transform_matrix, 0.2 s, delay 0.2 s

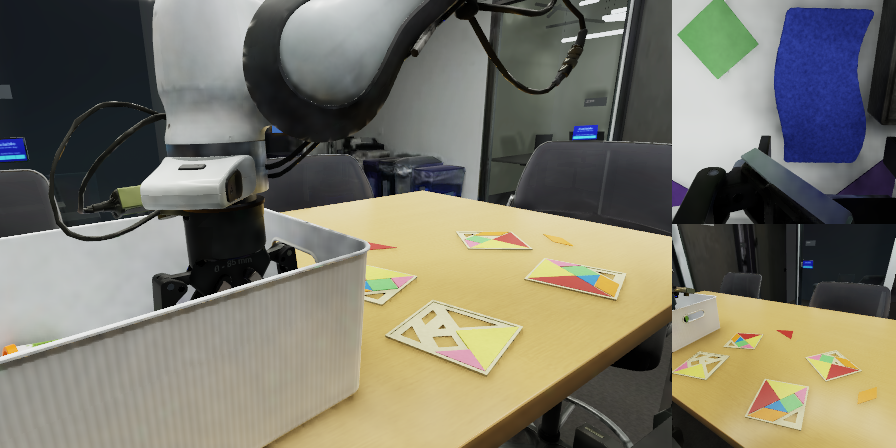R 404 458 38, 0 -1 -100, 22 -98 1, 84. Camera 26 535 273, 86 -45 -26, -47 -88 -2
matrix: 0.976 0.219 0.001 0.404 0.219 -0.976 -0.015 0.458 -0.003 0.015 -1.000 0.038; gripper: 0.084

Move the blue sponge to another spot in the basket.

matrix: 0.977 0.213 0.003 0.402 0.213 -0.977 -0.002 0.460 0.003 0.002 -1.000 0.021
